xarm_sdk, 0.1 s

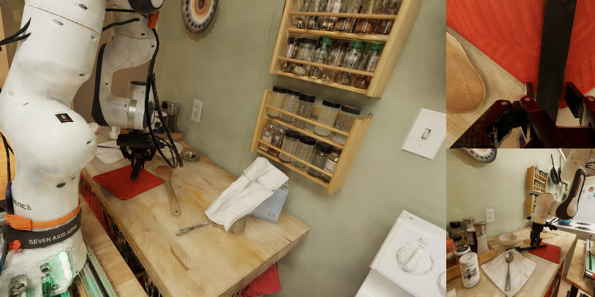R 352 304 25, 9 12 -99, -81 59 0, 39. Camera -83 -518 522, 69 62 -37, 71 -68 19
arm.set_servo_cartesian([352.5, 303.8, 25.3, -179.9, 8.4, -125.8])
arm.set_gripper_position(380)

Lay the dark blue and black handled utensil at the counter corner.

arm.set_servo_cartesian([352.8, 305.4, 20.2, -180.4, 8.0, -125.9])
arm.set_gripper_position(1)
